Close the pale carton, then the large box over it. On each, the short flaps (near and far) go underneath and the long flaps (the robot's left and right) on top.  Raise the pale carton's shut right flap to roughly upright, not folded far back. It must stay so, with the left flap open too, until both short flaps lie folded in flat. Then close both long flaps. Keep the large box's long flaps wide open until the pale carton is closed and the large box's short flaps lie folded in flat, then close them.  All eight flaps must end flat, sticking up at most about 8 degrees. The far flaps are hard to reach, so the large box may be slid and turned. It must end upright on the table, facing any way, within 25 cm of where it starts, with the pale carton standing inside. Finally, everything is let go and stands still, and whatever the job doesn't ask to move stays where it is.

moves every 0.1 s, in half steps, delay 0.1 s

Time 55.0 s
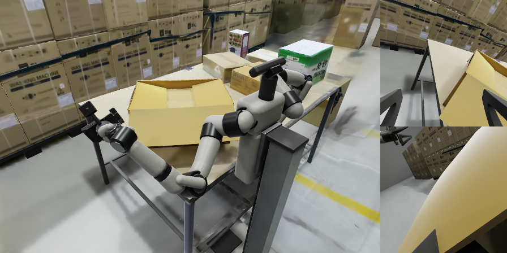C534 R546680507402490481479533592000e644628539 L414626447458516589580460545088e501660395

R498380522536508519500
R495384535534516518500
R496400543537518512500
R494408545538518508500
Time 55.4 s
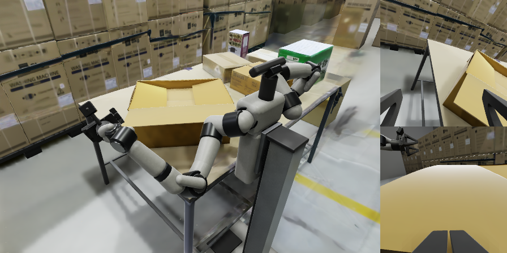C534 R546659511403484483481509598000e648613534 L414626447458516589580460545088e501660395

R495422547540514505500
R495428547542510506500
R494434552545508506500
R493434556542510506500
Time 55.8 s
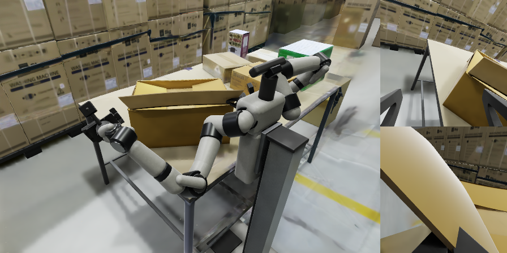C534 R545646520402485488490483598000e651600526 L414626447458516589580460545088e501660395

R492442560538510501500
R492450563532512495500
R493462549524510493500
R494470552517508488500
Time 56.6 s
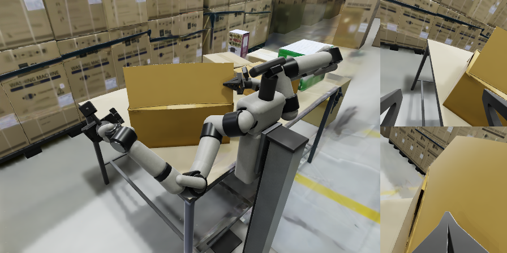C534 R543635545400505498496454589000e655590514 L414626447458516589580460545088e501660395

R489498551501506480500
R490516546495506475500
R486530551491508470500
R488516534495504481500
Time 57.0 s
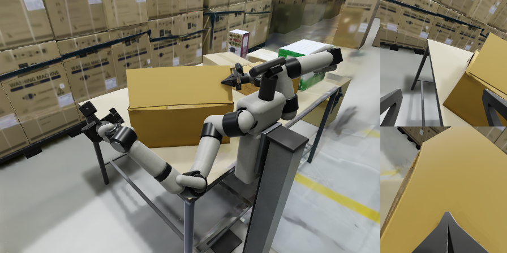C534 R541638557403524504494457590000e655590515 L414626447458516589580460545088e501660395

R487526523491500480500
R483542530486500473500
R487528523492500481500
R488536511490498487500
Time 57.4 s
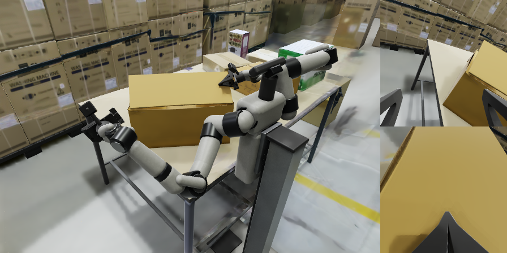C534 R539645564409540505489464593000e653591520 L414626447458516589580460545088e501660395

R491556514486498483500
R492556516486498483500
R493552512486498483500
R492552509482496480500
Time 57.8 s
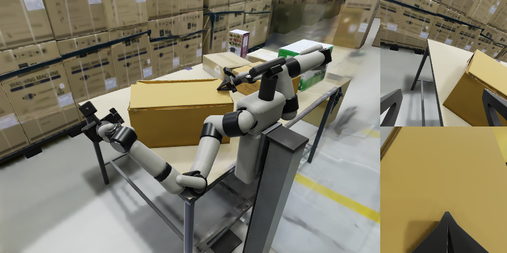C534 R539655567414551501486474596000e650593526 L414626447458516589580460545088e501660395

R487526513478496479500
R481492513475494480500
R500500500500500500500
R500500500500500500500
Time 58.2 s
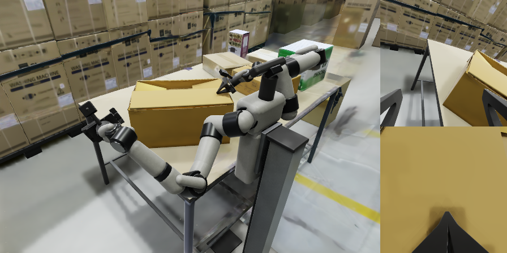C534 R538660571420560494483486598000e647595531 L414626447458516589580460545088e501660395

R514520483493500496500
R502498504495500496500
hold
R498498496
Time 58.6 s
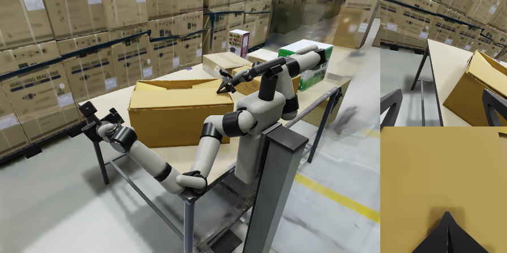C534 R539661570421561494483488598000e646595531 L414626447458516589580460545088e501660395

R497498497
R481480510494496492500
R467462524484496484500
R457464545489498488500
R458480554494500492500
R467498553494502492500
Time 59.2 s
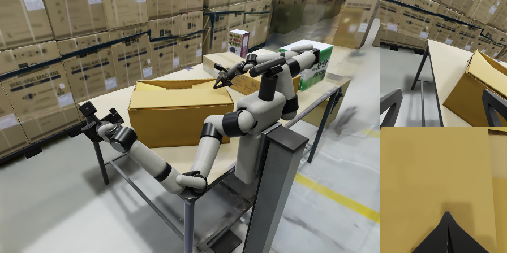C534 R534656577426567489483497598000e641596537 L414626447458516589580460545088e501660395

R465506554492502494500
R461510556494504495500
R464518559494504492500
R462532549490504490500e446550546
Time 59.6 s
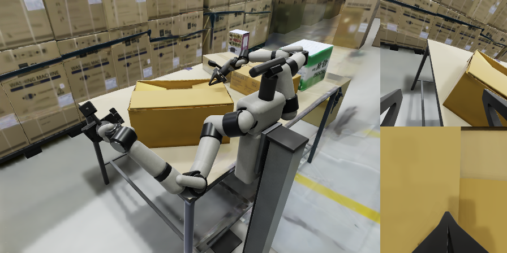C534 R528657590429570489486502599000e632601545 L414626447458516589580460545088e501660395

R459542544489504488500e440556544
R465554530486502489500
R478558495479498488500
R484546469472496490500
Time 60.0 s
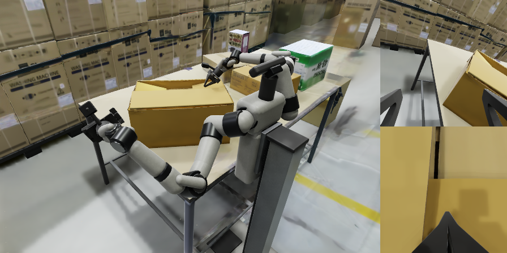C534 R522665598435574485490512599000e622609552 L414626447458516589580460545088e501660395

R492524444475492495500
R502510432483492499500
R507500423486492501500
R506504411483492502500
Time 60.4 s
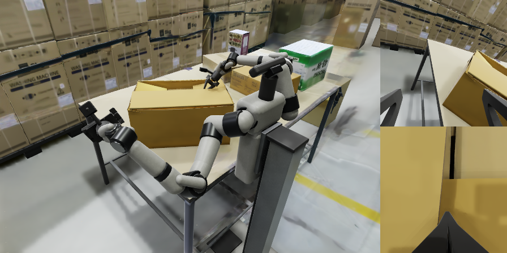C534 R521668589437573473487525596000e620611553 L414626447458516589580460545088e501660395

R501506410483492502500
R498508408483490502500e523512498
R498504421483490504500e520514498
R499500432482492506500
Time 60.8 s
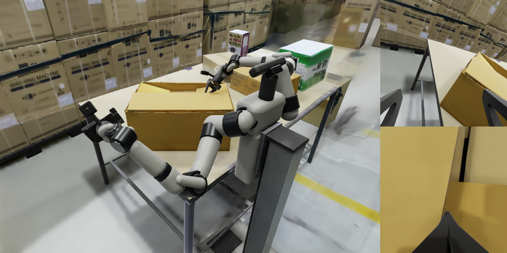C534 R522668576437570465484532593000e625610551 L414626447458516589580460545088e501660395

R511474486484498510500
R521454528486502514500
R532454555489506514500
R539464569495510512500
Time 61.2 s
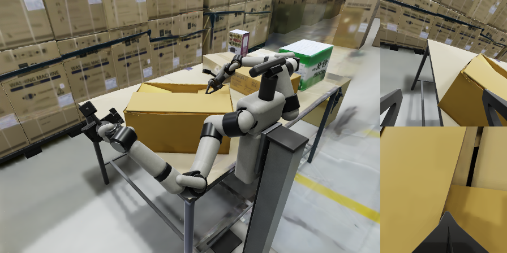C534 R524663574434561457480541589000e628610550 L414626447458516589580460545088e501660395

R539472563495508509500
R523484538498506506500
R527486540499506507500e514510499
R534486546498506509500e516512500
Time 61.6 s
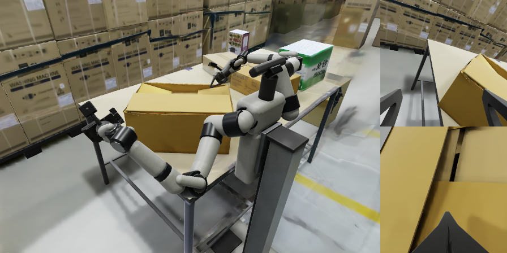C534 R531658585428556459483543589000e631609549 L414626447458516589580460545088e501660395

R545488558496508507500
R534498541497506503500
R532498542499506504500
R539494547498506509500
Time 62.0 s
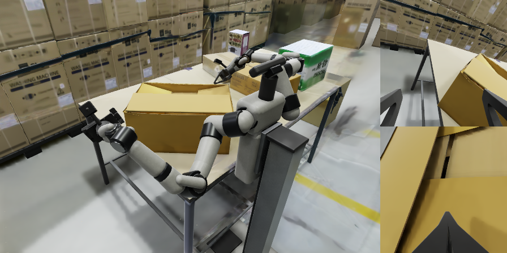C534 R537656593424551461485545588000e633610549 L414626447458516589580460545088e501660395

R552500563498510509500
R538504542499506504500
R535508536499504504500
R542508543499506507500
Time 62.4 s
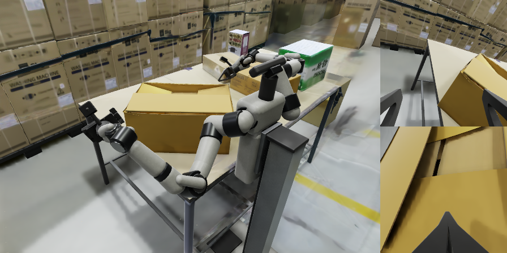C534 R545655602420547463487547588000e633612549 L414626447458516589580460545088e501660395

R555516559499512507500
R538516536499506504500
R534520531499506504500e507526504
R540524536499506507500e506532505
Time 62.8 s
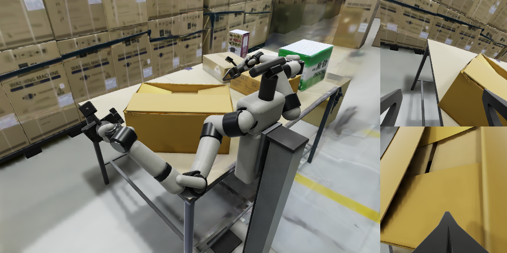C534 R553657611415542467490547587000e634614549 L414626447458516589580460545088e501660395

R554542542496508507500
R540540527496508502500
R527536520499506504500
R528536523501506508500
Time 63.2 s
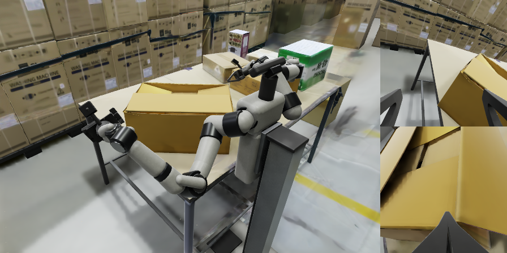C534 R561663617412538471493549587000e634620550 L414626447458516589580460545088e501660395

R543554530497510510500
R530544517495506506500
R516546508495504506500
R514548511498506509500
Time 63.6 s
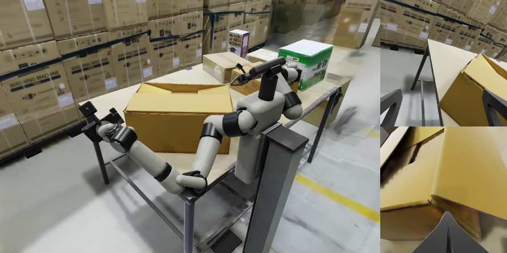C534 R567672622409533475495551586000e634625551 L414626447458516589580460545088e501660395

R524568515498510509500
R519556505496506505500
R506552499496506507500e500546497
R500550503500506510500e499552494
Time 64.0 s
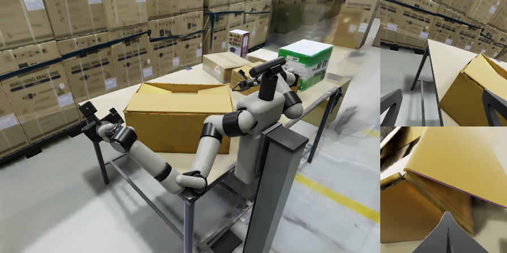C534 R571682624406528480497553585000e632633551 L414626447458516589580460545088e501660395

R504570495498508509500
R500572490493506505500
R495548496498506506500
R487526503502506507500
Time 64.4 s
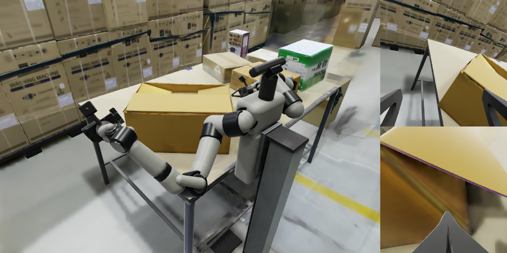C534 R571693623404523483498555584000e631641551 L414626447458516589580460545088e501660395

R483520502502504507500
R489524501501504506500
R492520501499504504500
R492516501
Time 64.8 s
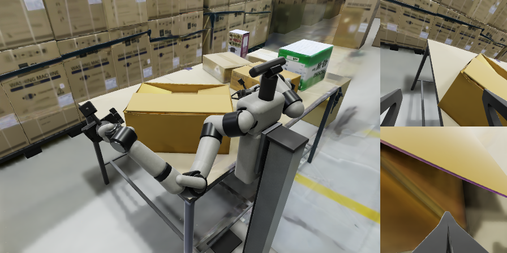C534 R569696624403518486498555584000e629645550 L414626447458516589580460545088e501660395

R493516502500504503500
R493514502
R493514502502504504500
R496510502
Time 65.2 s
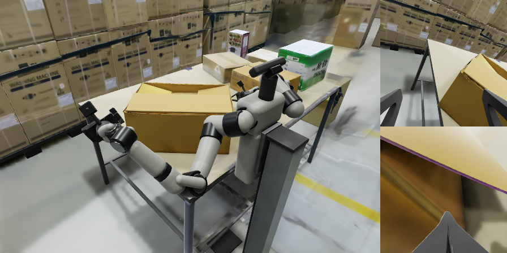C534 R567699624402516488499555583000e628647550 L414626447458516589580460545088e501660395

R499508502
hold
hold
hold
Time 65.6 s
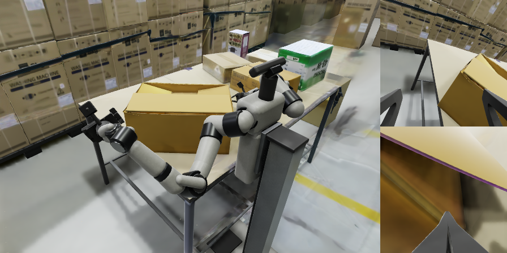C534 R567700623402515488499556583000e627648550 L414626447458516589580460545088e501660395

hold
hold
hold
hold
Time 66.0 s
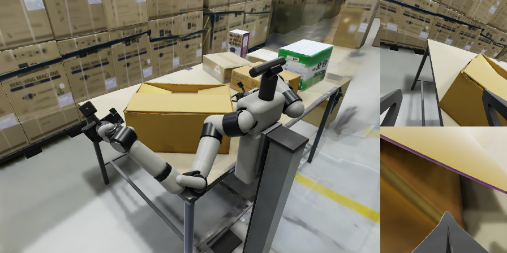C534 R567700624402515489499555584000e627649550 L414626447458516589580460545088e501660395

R473502511501506506500
R445506522503514513500
R422506513502512517500
R415498505500508518500
R449494505500504510500
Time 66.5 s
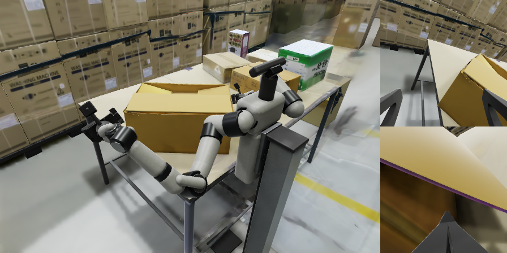C534 R557702626400508497502554584000e622653550 L414626447458516589580460545088e501660395

R457482514501504508500
R455476523501508508500
R456468528504510508500
R465466530503510505500
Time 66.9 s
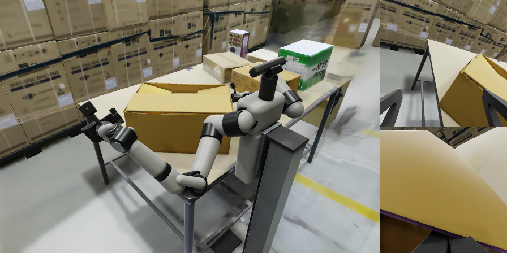C534 R548700630400502502503555584000e616655551 L414626447458516589580460545088e501660395

R489456548506516502500
R500448560506522502500
R501428558510520510500e503498503
R499414551514516517500
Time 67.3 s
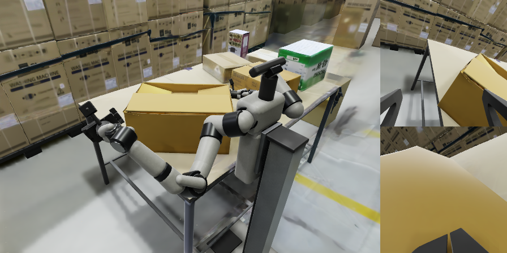C534 R546693639401499515512552585000e614654552 L414626447458516589580460545088e501660395

R496402530514504514500
R491402514513496513500
R492382504514486509500
R495376496515480504500
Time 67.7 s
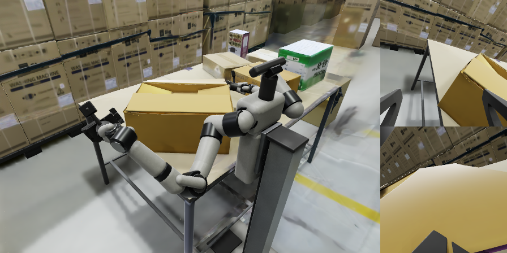C534 R547677645402490518512546588000e615652552 L414626447458516589580460545088e501660395

R494372482515472497500
R491378470515470491500
R491396454513468485500e532454505
R492408441512466482500e534458502
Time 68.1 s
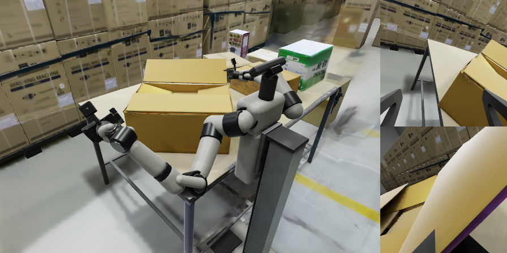C534 R546656641400492501498539592000e618643555 L414626447458516589580460545088e501660395

R492434434509468479500
R495452431508470478500
R495468449506480484500
R495478447506480484500
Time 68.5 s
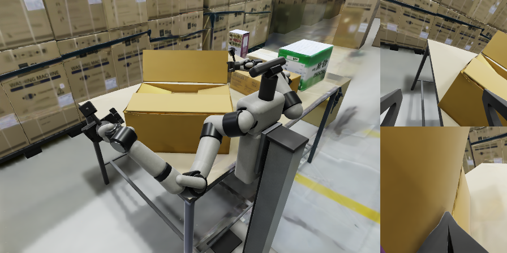C534 R544644630402505481484534593000e625635554 L414626447458516589580460545088e501660395

R496484432507476479500
R496486439504478483500
R496492442504480483500
R493502430507480479500
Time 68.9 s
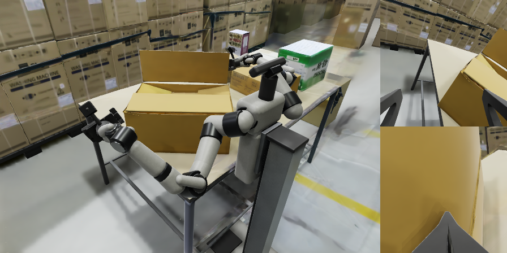C534 R543641619406516469476533591000e629630553 L414626447458516589580460545088e501660395

R491500433507480482500
R494510438505484481500
R495528434505484478500
R492526431507484479500
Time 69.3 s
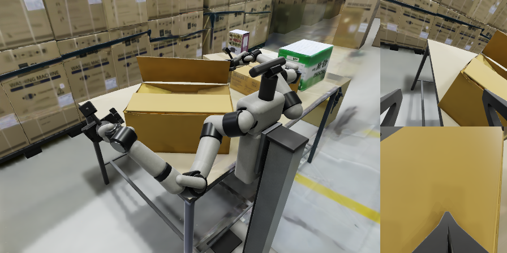C534 R541642607413528459468531589000e633626552 L414626447458516589580460545088e501660395

R496538442507488482500
R496554445505488481500e518502491
R497556451506490484500e512508495
R498554462503494487500
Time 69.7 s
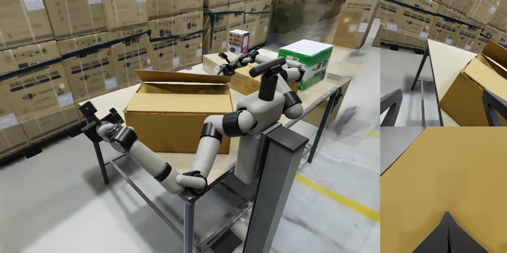C534 R540649595421540453463530588000e637623550 L414626447458516589580460545088e501660395

R502548473503496490500
R502542478502496491500
R501538480501496493500
R500528484
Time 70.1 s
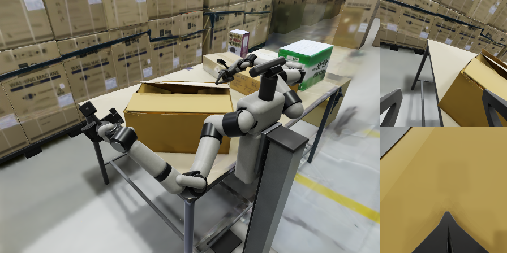C534 R539657591425545452463531588000e638625549 L414626447458516589580460545088e501660395

R501522486504498495500
R503520487504498495500
R503522487502496494500
R502522488502496494500
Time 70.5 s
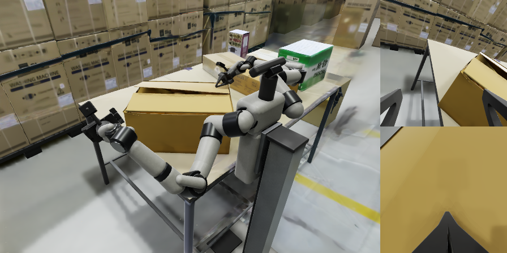C534 R539660589426548453463530588000e639625549 L414626447458516589580460545088e501660395

R501520486504496495500
R500518484
R502516488
R504512493
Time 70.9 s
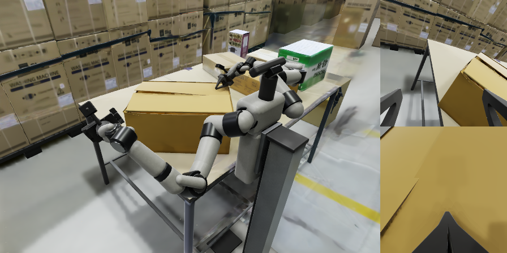C534 R539663588427550453463529588000e639625549 L414626447458516589580460545088e501660395

R501506493
R501506493
R502506494
R501506493
R501504496
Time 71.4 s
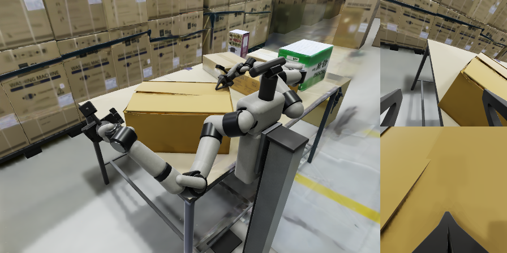C534 R539664587427550453463529588000e639625549 L414626447458516589580460545088e501660395

R501502496
hold
hold
hold
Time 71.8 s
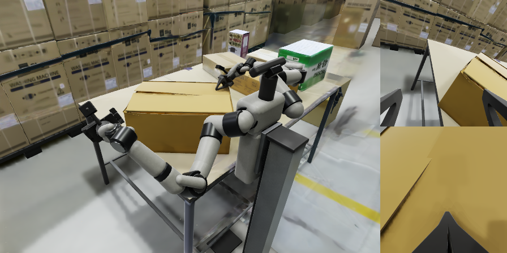C534 R539664587428550453462529588000e639624549 L414626447458516589580460545088e501660395

hold
R510474498
R517448496501498498500
R530420499503498500540
R537402499503498503540
R547400503503498503540
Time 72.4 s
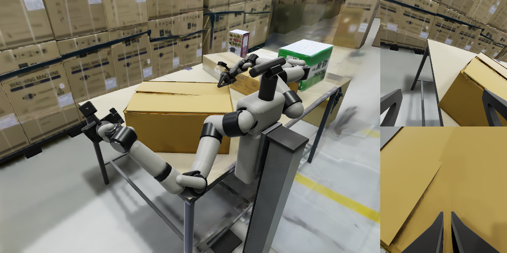C534 R543656586429551451462530587019e642618547 L414626447458516589580460545088e501660395

R548406501503498503540
R550406502503498503540
R550404502503498503534
R550404505504498501518
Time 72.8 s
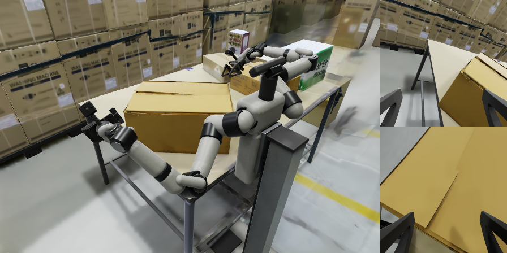C534 R553639585429550450459530586078e645603541 L414626447458516589580460545088e501660395

R552406509503500500506
R531438507
R511470506e499478489
R499488502e498488496
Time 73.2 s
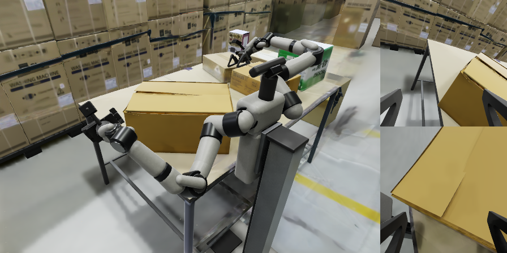C534 R561626586430551450459529587089e646594536 L414626447458516589580460545088e501660395

hold
hold
R498494499
R498490499
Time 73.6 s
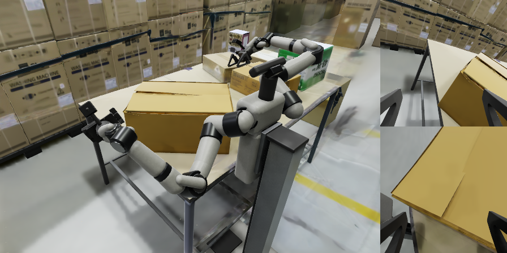C534 R561626586430551450460529587089e646593536 L414626447458516589580460545088e501660395

R498492499
R498494499
hold
hold
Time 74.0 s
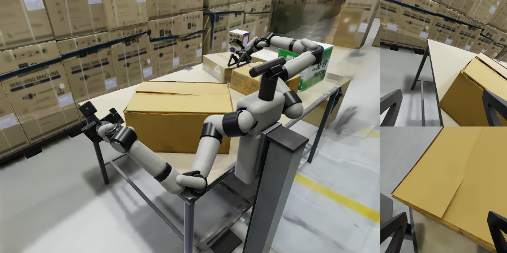C534 R561626586429550450460529587089e646593536 L414626447458516589580460545088e501660395

hold
hold
hold
hold
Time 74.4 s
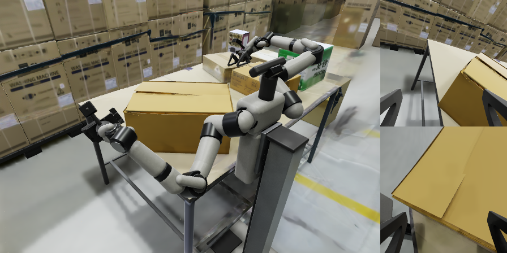C534 R561626586429550450459529587089e646593535 L414626447458516589580460545088e501660395

hold
hold
hold
hold
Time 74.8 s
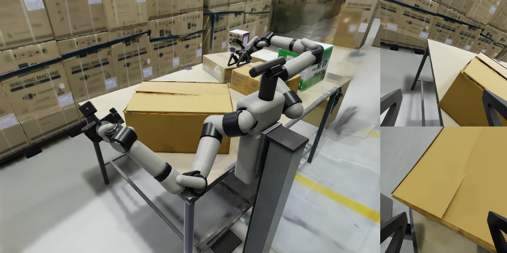C534 R561625586429550450459529587089e646593535 L414626447458516589580460545088e501660395

hold
hold
hold
hold
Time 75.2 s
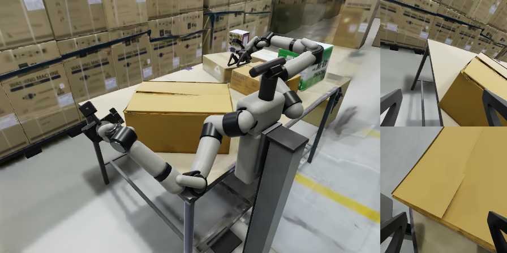C534 R561625586429550450459529587089e646593535 L414626447458516589580460545088e501660395

done
